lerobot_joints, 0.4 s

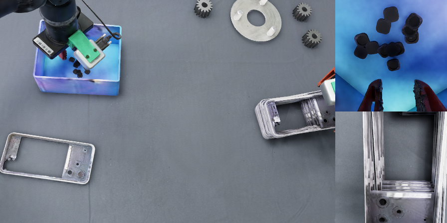R joints 28 123 -56 -8 -75 -28, 357 -263 119, -3 20 -98, 100 9 -2, 93. L joints -25 150 -106 14 77 90, 528 267 41, 1 1 -100, -69 72 0, 23. Camera 163 197 696, 31 -19 -93, -9 -98 17
{"right_j1.pos": 27.9, "right_j2.pos": 123.1, "right_j3.pos": -56.0, "right_j4.pos": -7.8, "right_j5.pos": -74.8, "right_j6.pos": -27.8, "right_grip.pos": 98, "left_j1.pos": -24.9, "left_j2.pos": 149.9, "left_j3.pos": -105.7, "left_j4.pos": 13.6, "left_j5.pos": 77.3, "left_j6.pos": 90.0, "left_grip.pos": 24}

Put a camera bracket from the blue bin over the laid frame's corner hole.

{"right_j1.pos": 28.5, "right_j2.pos": 123.1, "right_j3.pos": -55.8, "right_j4.pos": -8.1, "right_j5.pos": -75.2, "right_j6.pos": -27.7, "right_grip.pos": 100, "left_j1.pos": -24.5, "left_j2.pos": 150.1, "left_j3.pos": -105.8, "left_j4.pos": 13.4, "left_j5.pos": 77.0, "left_j6.pos": 90.1, "left_grip.pos": 25}
